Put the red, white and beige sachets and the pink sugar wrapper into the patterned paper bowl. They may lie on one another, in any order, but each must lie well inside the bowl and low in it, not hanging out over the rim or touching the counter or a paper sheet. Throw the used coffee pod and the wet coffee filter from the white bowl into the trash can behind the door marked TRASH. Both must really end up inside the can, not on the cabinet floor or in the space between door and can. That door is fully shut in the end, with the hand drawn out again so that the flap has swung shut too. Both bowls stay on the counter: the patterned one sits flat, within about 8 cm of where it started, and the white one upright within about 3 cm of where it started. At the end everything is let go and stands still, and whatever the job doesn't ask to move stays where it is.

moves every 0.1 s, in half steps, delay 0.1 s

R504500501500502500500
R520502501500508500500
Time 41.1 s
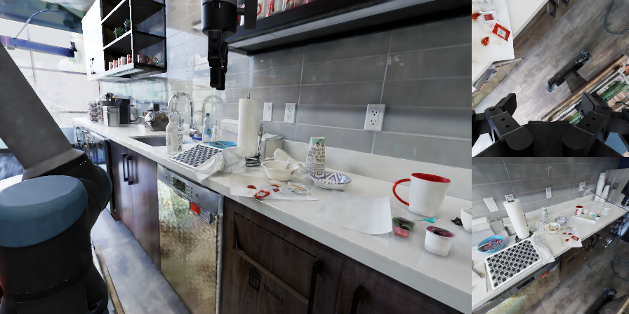C513 R488494385500600501495501400085

R542504503500518500500
R570506503500532500500
R600510505500544500500
R631516503500558500500
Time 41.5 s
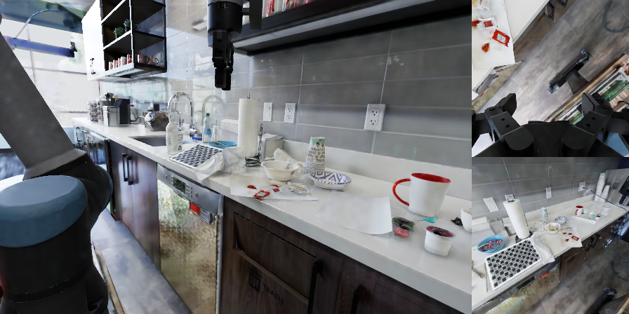C513 R495495386500600501484501401085

R659524501500568502500
R684536496500580502500
R705548490500588502500
R720562482500596502500
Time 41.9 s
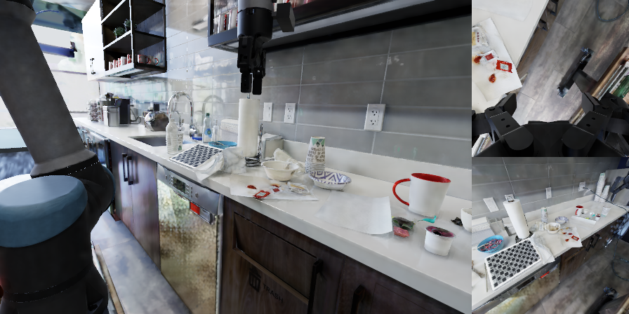C513 R513497386500600501458501409085

R733576474500602500500
R741592465500606500500
R685576470500582500500
R686586462500584502500
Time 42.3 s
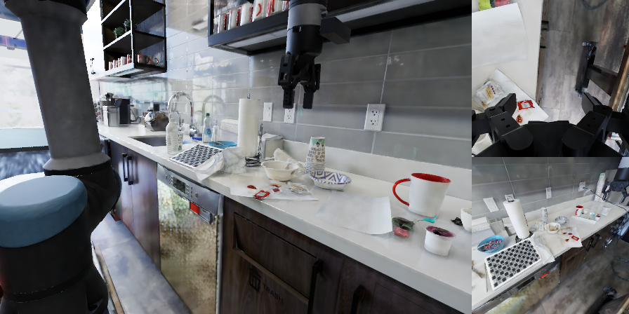C513 R540506383500600501425501434085

R690600454500586502500
R701618443500594502500
R708634432500600502500
R661608444500578500500
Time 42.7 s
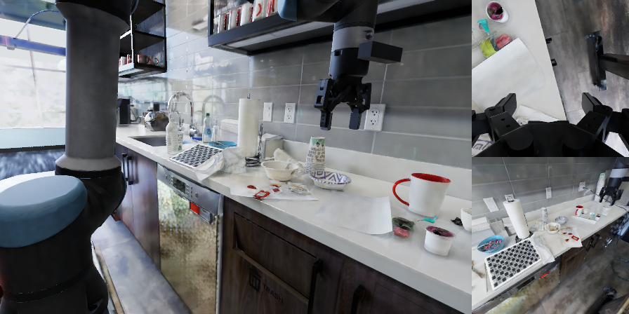C513 R563518378500600501406500465085

R655614439498576500500
R645620436498574500500
R646630432500578502500
R640634430500576502500
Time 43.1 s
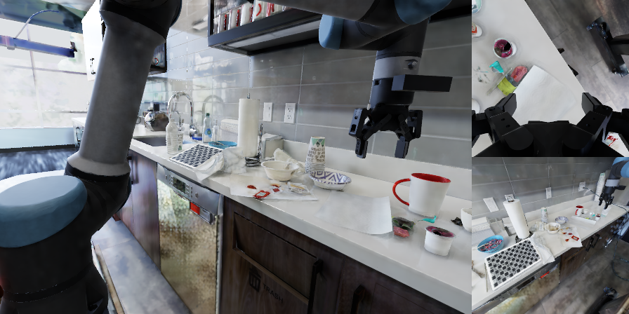C513 R582531370500600500400500497085

R626630430500572502500
R607618437500562502500
R586598447500552500500
R560574459500538500500
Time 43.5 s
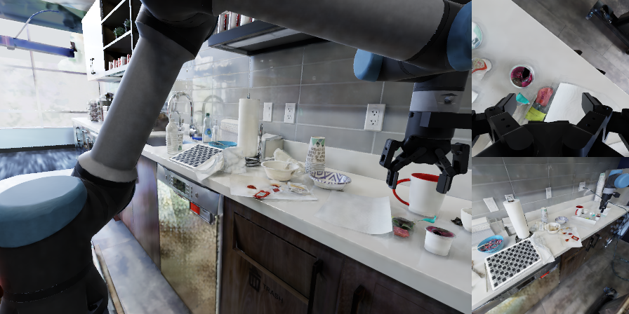C513 R597546363500600500403500526085

R538550473500524500500
R520530484500514500500
R511518491500506502500
R505512495
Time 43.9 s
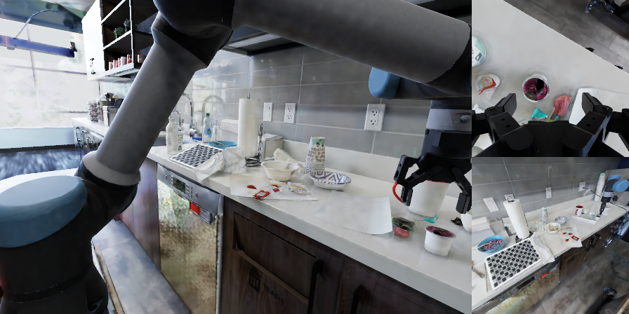C513 R602551360500600500406500535085

R502508496
R500506498
R498506498
R498504500
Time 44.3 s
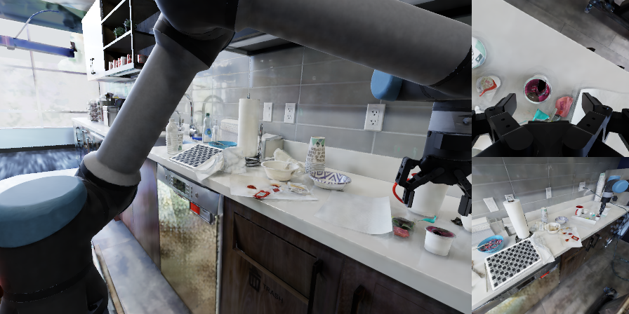C513 R602552359500600500407500536085

hold
hold
hold
hold
R508508499500500498481
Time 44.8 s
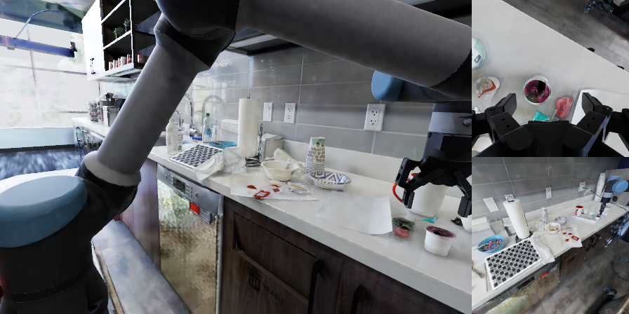C513 R602552359499600500407499536085

R518514498500500498481
R527522497500500500481
R533528498
R534528498500500500493
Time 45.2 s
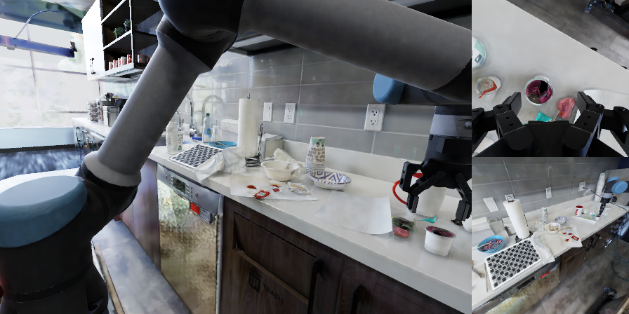C513 R604554359500600500407500536066

R527532497
R518538498
R510542499
R506544499
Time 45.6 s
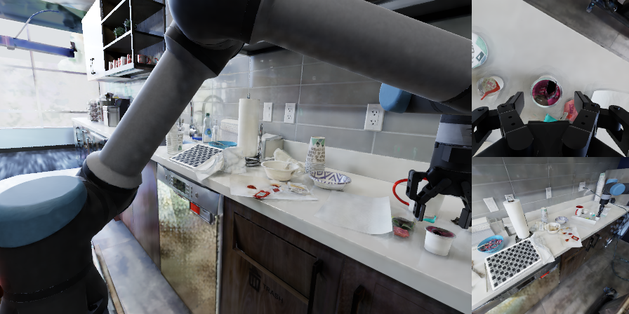C513 R607558359499600500407499536066

R504542499
R502534500
R500528500
R500520500
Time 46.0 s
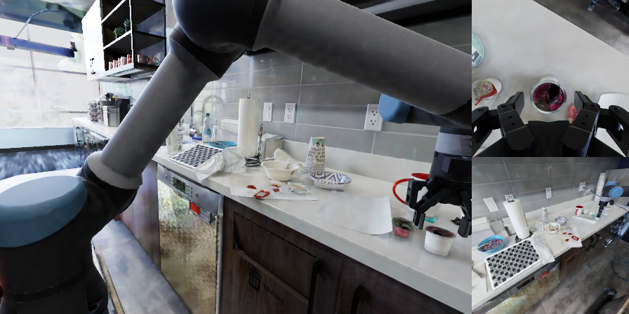C513 R607563359500600500407500536066

R500512500
R500508500500500500460
R500506500500500500460
R500504500500500500460
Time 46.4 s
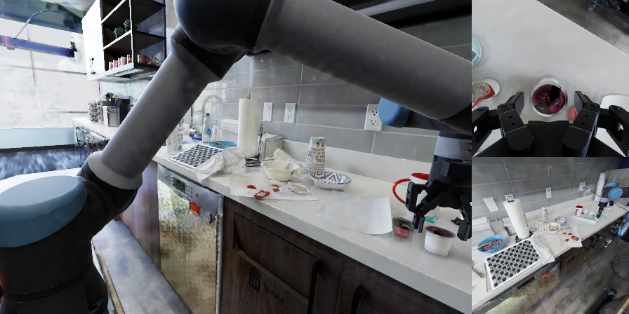C513 R607564359500600500407500536060

hold
R498502500500500500460
R498502500500500500460
R498502500500500500461
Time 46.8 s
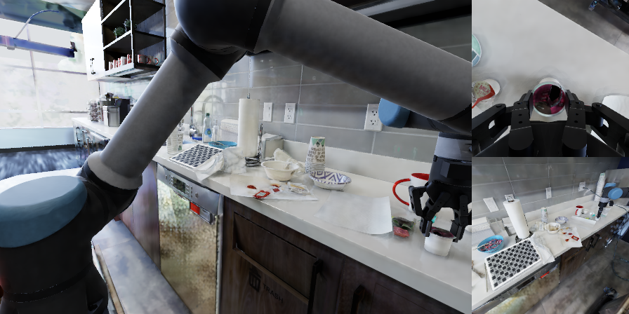C513 R607564359500600500407500536039

R498502500500500500461
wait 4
R498460500
R498418500
R498388500
R498364500
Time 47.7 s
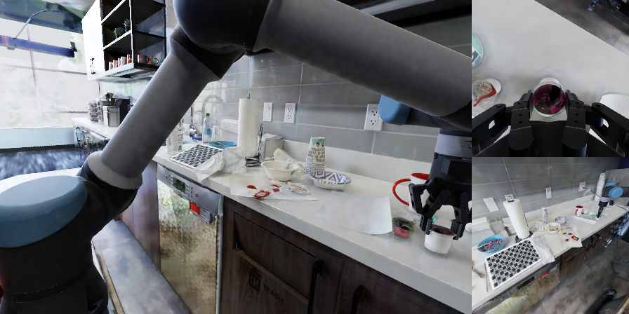C513 R607560359499600500407499536039

R500388500
R500418500
R500448500
R500468500
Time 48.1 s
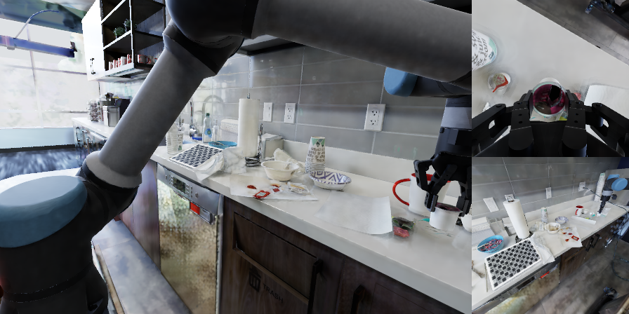C513 R607549359499600500407499536039

R500478500
R502484500
R502490500
R502496500
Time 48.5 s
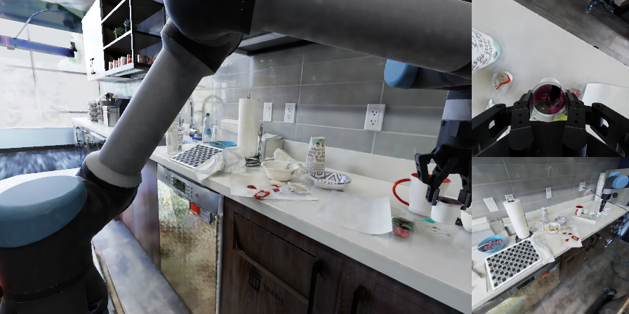C513 R607546359500600500407500536039

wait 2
R500504500
R500504500
R500504500
R500504500
R498504500
R498504500
R498504500
hold
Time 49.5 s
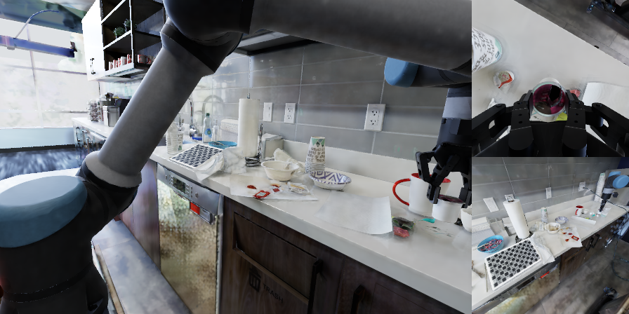C513 R607546359500600500407500536039

hold
R496502503
R486502512500502498490
R470504526501504496490
R448504544503506492490
R423506563504508488490
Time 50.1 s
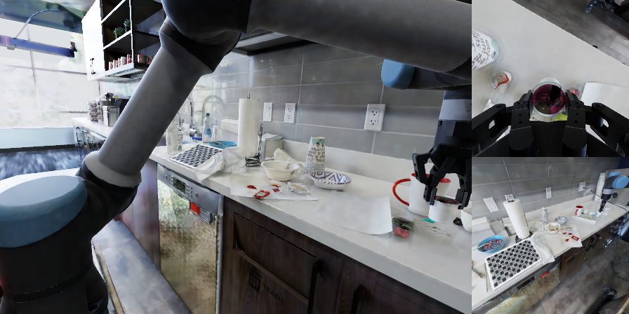C513 R605547360501600500407500537039

R399508578506508485490
R374514588506510483490
R350520597509512481490
R328526601511512481490
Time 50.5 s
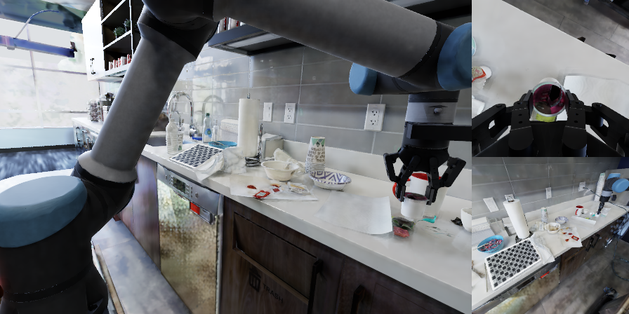C513 R592548370507600502409505540039

R307532600511514479490
R290538596513514479490
R279544588515514480490
R274550578514512482490
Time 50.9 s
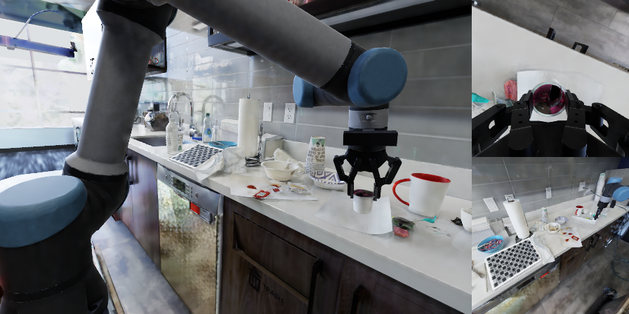C513 R566553382516598507412511547039

R275552568514512482490
R285552557514510484490
R302550547514510486490
R326546536514508488490
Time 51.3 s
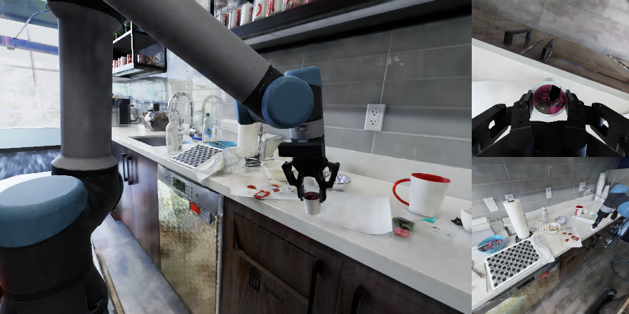C513 R543559389522597511415514551039

R355538526511506489490
R395528519509504493490
R432518511505502495490
R461510507
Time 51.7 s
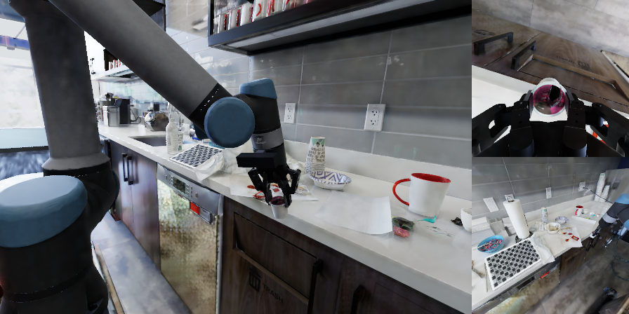C513 R526564392526595514417515554039

R481504506
R492500503
R496498503
hold
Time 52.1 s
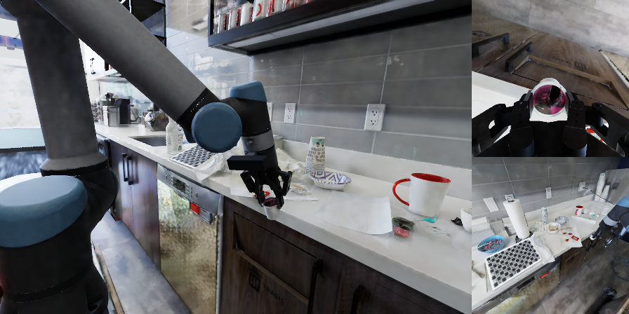C513 R524564392527595515417515554039

hold
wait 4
R500512498502500498490
R500524498505500495490
R498536498505500491490
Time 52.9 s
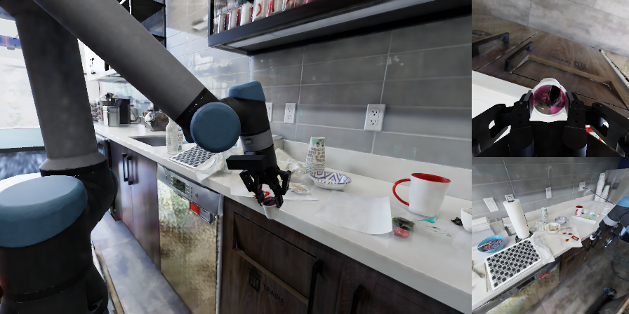C513 R524565393528595515417516554039

R498544500507500489490
R496548499508500487490
R496550499508500487490
R494552499508500487490
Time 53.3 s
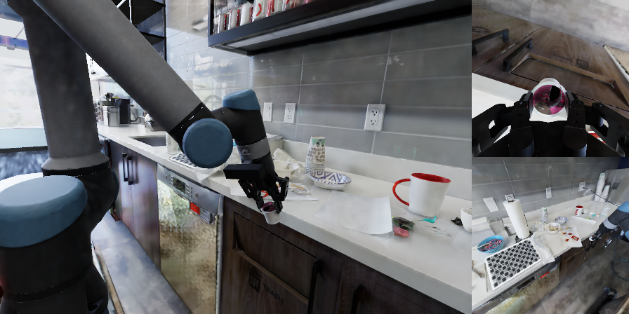C513 R524569393533593518418518555039

R494542497505500491490
R496542499505500491490
R498542500505500491490
R500546500505500491490
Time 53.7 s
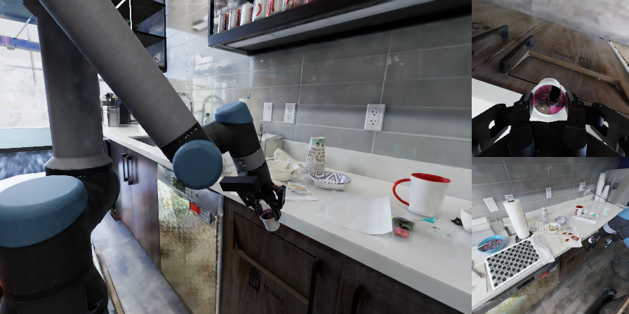C513 R523575393538590521419521555039

R502550500507500491490
R502552500507500489490
R502552502507500489490
R502552502507500489490
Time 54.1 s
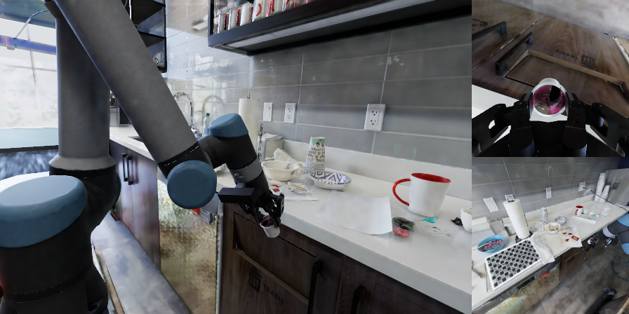C513 R524580393542588523420523556039

R500544502505500491490
R502544502505500491490
R504544502505500491490
R505546505505500491490
